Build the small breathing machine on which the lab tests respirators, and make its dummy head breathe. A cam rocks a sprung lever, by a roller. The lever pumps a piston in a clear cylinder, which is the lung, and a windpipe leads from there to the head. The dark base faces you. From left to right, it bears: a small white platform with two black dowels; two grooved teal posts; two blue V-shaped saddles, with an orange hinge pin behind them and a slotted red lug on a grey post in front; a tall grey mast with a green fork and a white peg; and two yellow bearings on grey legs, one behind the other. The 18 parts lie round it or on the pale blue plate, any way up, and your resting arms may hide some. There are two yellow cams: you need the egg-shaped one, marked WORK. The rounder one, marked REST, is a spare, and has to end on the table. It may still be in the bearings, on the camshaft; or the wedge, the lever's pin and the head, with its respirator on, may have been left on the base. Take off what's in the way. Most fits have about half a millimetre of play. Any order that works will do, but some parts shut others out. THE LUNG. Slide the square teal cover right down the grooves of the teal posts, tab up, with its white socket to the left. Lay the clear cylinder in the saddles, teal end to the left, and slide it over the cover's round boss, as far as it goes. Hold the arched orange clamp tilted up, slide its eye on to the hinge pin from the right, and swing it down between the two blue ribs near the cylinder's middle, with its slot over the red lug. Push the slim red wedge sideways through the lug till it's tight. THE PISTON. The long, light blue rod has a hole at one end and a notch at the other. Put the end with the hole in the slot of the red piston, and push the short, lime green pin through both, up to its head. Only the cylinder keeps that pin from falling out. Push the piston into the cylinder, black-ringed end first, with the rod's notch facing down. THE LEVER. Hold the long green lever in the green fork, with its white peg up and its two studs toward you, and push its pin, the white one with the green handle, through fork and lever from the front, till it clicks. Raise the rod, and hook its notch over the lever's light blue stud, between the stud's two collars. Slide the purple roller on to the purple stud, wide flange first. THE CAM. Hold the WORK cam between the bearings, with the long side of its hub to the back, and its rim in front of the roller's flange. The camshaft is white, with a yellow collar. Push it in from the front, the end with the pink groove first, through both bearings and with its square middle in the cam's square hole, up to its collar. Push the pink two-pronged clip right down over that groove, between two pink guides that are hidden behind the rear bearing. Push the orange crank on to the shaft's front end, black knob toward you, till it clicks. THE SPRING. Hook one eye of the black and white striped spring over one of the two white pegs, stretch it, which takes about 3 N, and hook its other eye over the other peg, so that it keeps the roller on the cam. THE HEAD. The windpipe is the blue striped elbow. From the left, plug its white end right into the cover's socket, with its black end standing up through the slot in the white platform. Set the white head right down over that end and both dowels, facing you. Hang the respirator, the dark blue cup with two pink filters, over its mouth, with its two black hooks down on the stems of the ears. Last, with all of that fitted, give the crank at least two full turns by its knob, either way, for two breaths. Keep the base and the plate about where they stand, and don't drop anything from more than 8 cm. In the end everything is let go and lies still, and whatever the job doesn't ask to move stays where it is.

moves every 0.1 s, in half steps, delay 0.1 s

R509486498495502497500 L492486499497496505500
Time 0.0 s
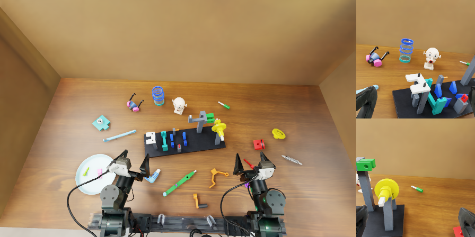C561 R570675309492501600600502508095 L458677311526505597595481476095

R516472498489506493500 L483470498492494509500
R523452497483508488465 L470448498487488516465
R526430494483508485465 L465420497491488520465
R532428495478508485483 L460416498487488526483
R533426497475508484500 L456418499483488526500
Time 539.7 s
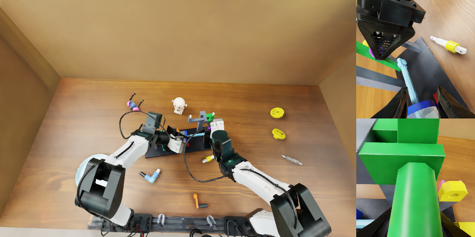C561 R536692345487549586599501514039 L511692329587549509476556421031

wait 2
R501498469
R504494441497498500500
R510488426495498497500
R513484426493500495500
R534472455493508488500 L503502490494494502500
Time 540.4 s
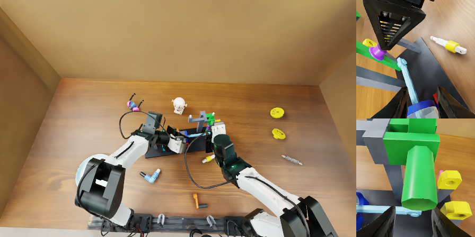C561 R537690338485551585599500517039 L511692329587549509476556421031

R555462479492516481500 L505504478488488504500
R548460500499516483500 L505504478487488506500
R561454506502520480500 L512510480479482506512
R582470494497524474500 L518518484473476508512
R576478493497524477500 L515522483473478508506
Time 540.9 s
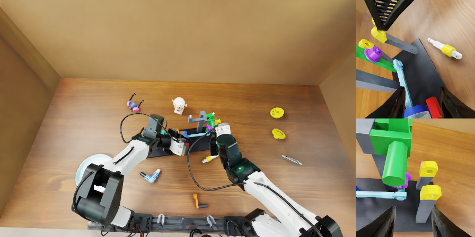C561 R544686333496559581599490512039 L513692325585551511479552417039

R579476493500526477492 L516524485472472507500
R588478492497528474492 L516526485472466507500
R579480491499524476495 L513524484472470507500
R581486492497526474500 L512528486471466505500
R587494487492528468500 L513530487470462504500
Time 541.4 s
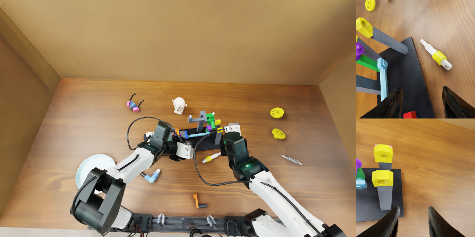C561 R559686331518563575597475498032 L517696321581556516491539408042

R575496489493524472500 L510528484474468503500
R578498489491524469500 L509530485470462501500
R587504487487526464500 L512530486470458498500
R596506483483530460500 L513536477466454496500
R596504483482530458500 L510540477465450495500
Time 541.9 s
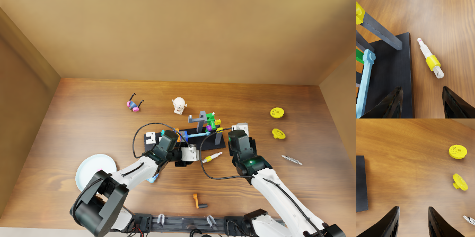C561 R573687329537564567591459489032 L521701317579557522507527404042

R592498484479528458500 L503554478462448494500
R589498483478526456500 L497568477458446495500
R582498484475522456500 L502554486463452491500
R577500485474520457500 L511540494468456489500
R573500488471518457500 L522534511478468492500
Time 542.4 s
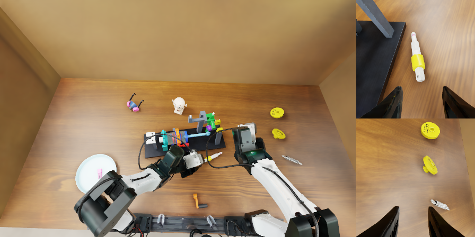C561 R589690327563562547575435486032 L525708311577555533535507407042

R569500491471516457500 L529544520485476497500
R563502496468514456500 L518544519487484503500
R560504498466512458500 L512522518494488502500
R553508506462510459500 L512498521499492498500
R550510509460508460500 L511494520502494499500
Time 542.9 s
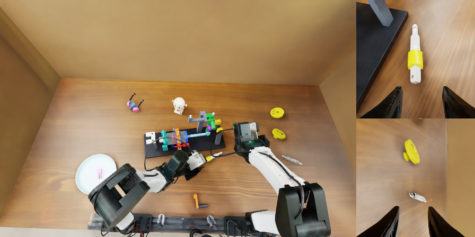C561 R600694328578554530558418497032 L527714311574557535543500409042

R546514520462506461500 L511496517
R544516526462504461500 L511496517
R540526537461502464500 L508498514
R537530547463500466500 L503500508
R529520536470500472500
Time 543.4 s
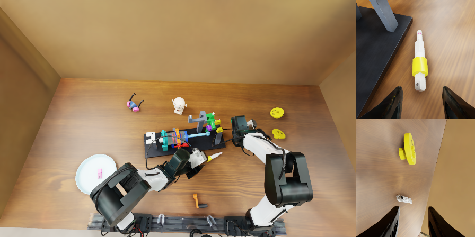C561 R605701335587546518544411516032 L528713313574556537544500410042

R523516533477500477500
R519512531484500482500
R519514531486500486500
R517516522487500487500
R514510517490500487500
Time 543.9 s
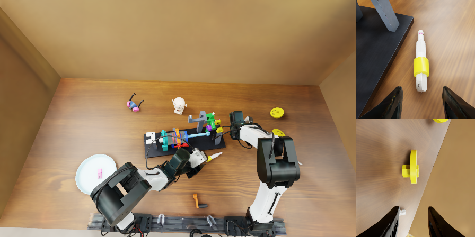C561 R608708344590541514536411528032 L528713313574557537545500410042

R516506510491502489500
R519502505494502489500
R522502503495504491500
R523502500494502489500
R523506500494502489500
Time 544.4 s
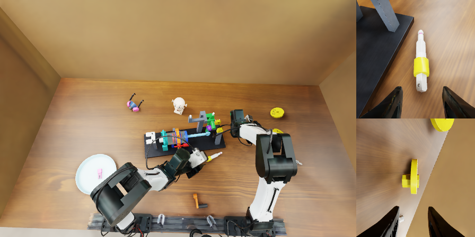C561 R610710347590540514535411530032 L528713313574557537545500410042

R522506498493502491500
R518506491490502490500
R513504490491504492500
R510500490494504492500
R508500488494504492500
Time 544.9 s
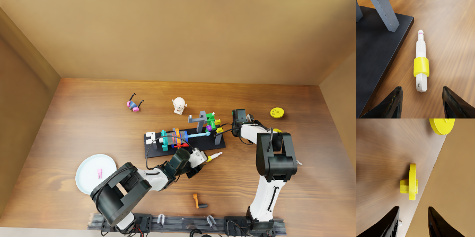C561 R612710349591540514534411531032 L528713313574557537545500410042

R510498490497504492500
R510498490497504492500
R508500491497504492500
R504500492
R501500494
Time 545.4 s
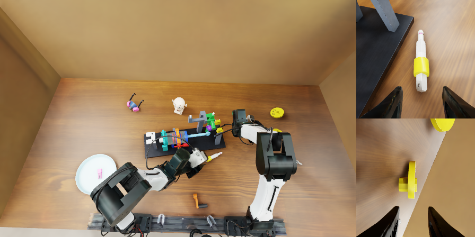C561 R613710348592538513532411532032 L528713313574557537545500410042

hold
hold
hold
hold
R511522501497500500500 L514510504
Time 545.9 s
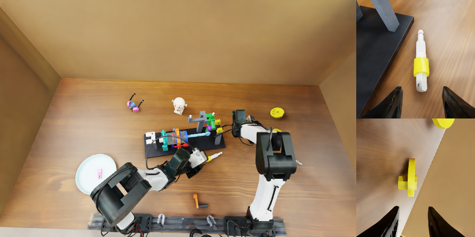C561 R613710347592536512531411532032 L528713313574557537545500410042

R522540503493500498500 L526518510
R524542499490498497500 L523516510
R525536493487498500500 L518512514500498497500
R525526493487496503500 L521510517
R526526494487496503500 L521514517
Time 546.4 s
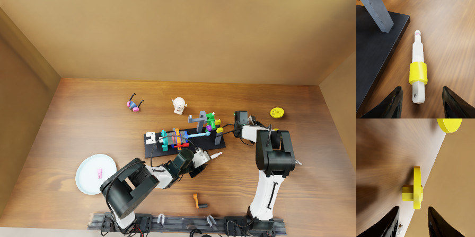C561 R618715349593535512530409529032 L533717315574557535543500410042

R527530492487496503500 L520516512
R518532491487494506500 L516510513
R515532490487494506500 L516508513
R509522493489494506500 L510504513
R508514494492494503500 L506504511
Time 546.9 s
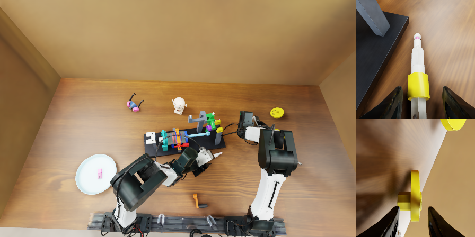C561 R622716349593534511530409530032 L537720316575557535543499410042

R506506495495496504500 L503502508
R505502496495496504500 L503502508
R503498498497496502500 L502502506
R500500497497496502491 L501500507502498499492
R500500497498496504491 L499500506502498499492
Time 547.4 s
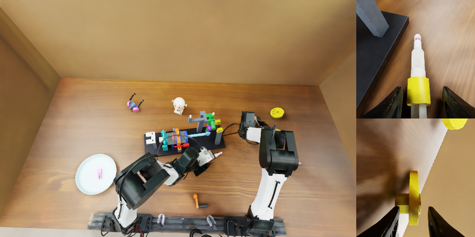C561 R624716349593534511529409531029 L538721317574557535543499410041

R499500496498496504495 L499498506502498499495
L499498506
L499498506
L499500506
R499498498500496503493 L498500504503498500493
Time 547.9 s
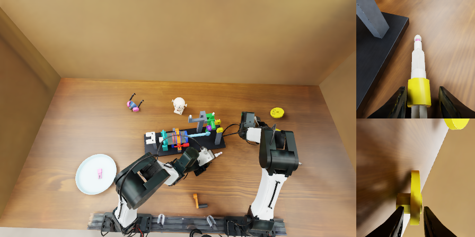C561 R624717349593535511529410533023 L538721317575556535543499410035

R500494503501498502493 L498500504501498502493
R500490503 L497500502
R500492503
R500492503
hold
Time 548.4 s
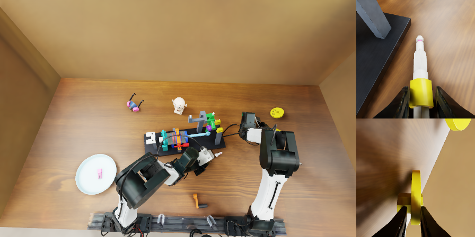C561 R624716349593535512530410532016 L538721317574556536544500410029

R500498500500500500484 L498500501500500500481
R500498500500500500484 L499500498500500500481
R500498500500500500491 L499500498500500500490
R500498500500500500491 L499500498500500500490
R500498500500500500491 L499500498500500500490
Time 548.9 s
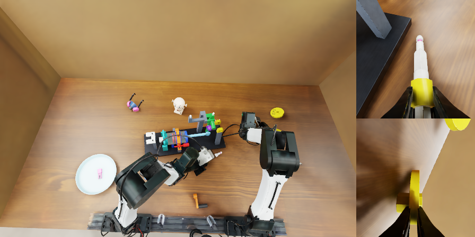C561 R624716349593536512530410533009 L538721317574556536544500410021

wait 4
R502458512507500499491 L501464502502500496490
R503416523514500499491 L502428503505500493490
R488402540525498506491 L508422504503490490490
R474406554534496514491 L519424508502482486490
R479432547540502525491 L520458497492470486490
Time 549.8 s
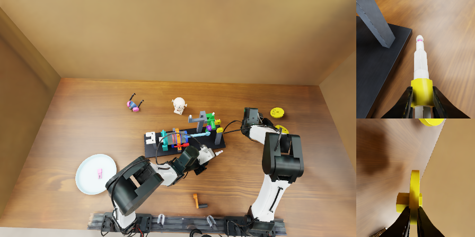C561 R623704351592537514532410529009 L538713317574555539547499412020

R490452541542506530491 L518478488486462486490
R488462543546508535491 L514478486484456482490
R484464544548510538491 L508478488484452480490
R481468541548512541491 L512464496486450473490
R481470541548516541491 L518450501487450467490
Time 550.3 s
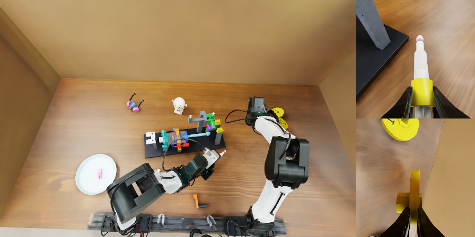C561 R621697355584551517549414514009 L542711313570553548562488422020

R479490537542518540491 L514462502485450468490
R477508536536520543491 L512472503485450468490
R476518531532522544491 L513474507487452467490
R475526530529524543491 L512478508488452469490
R474528528526528543491 L510480510488454469490
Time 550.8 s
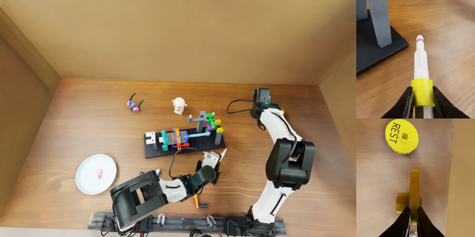C561 R617693359570568520571430490009 L546707310563547563578469446020

R471528525524528543491 L509478511488456466490
R469524525524530543491 L510472513489458463490
R470520524524532543491 L511470514490458462490
R469520522521534542491 L511470514490460462490
R466522519519534543491 L510470515490460459490
